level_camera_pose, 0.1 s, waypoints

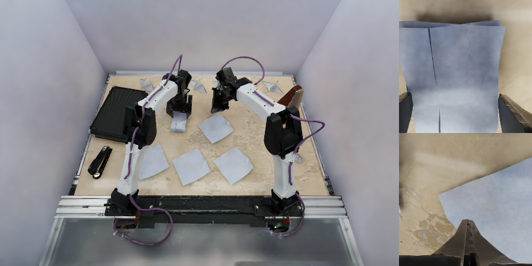R 66 763 541, -36 87 34, 93 36 8, 0. L -100 819 548, -2 98 18, 100 3 -5, 69. Camera 856, 0 88 48, 100 0 0
R517691385464587534593536508000 L475705387498598518600503495069

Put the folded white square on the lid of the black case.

R517691385463587533593537508000 L474698388500597523600500498063
